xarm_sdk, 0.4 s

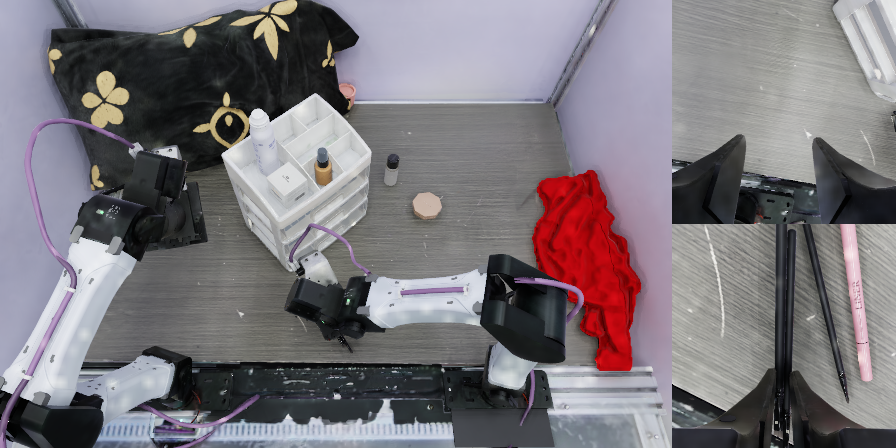R 130 12 40, 42 24 -88, 52 -85 2, 11. L 229 266 231, 56 10 -82, 18 -98 0, 49. Camera -174 -10 966, 49 1 -87, -1 -100 -1
right.set_servo_cartesian([130.4, 12.5, 40.1, 178.7, -28.9, 32.2])
right.set_gripper_position(108)
left.set_servo_cartesian([228.5, 266.4, 230.9, -179.9, -34.8, 10.1])
left.set_gripper_position(475)

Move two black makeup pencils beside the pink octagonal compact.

right.set_servo_cartesian([160.1, -47.8, 77.5, 182.3, -22.7, 4.5])
right.set_gripper_position(0)
left.set_servo_cartesian([213.9, 251.2, 219.1, -176.5, -32.3, 15.3])
left.set_gripper_position(479)
